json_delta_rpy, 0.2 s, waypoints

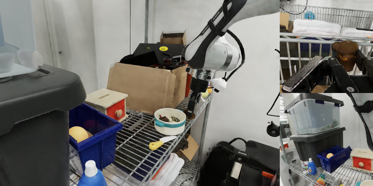R 584 -363 23, 11 9 -99, -16 98 7, 36. Camera 351 325 377, 57 -74 -35, -79 -61 2

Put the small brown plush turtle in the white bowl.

{"arm": {"position": {"x": 6.4, "y": -7.2, "z": -7.7}, "rotation": {"roll": -1.4, "pitch": -0.6, "yaw": 0.5}, "grip": 0.00}}
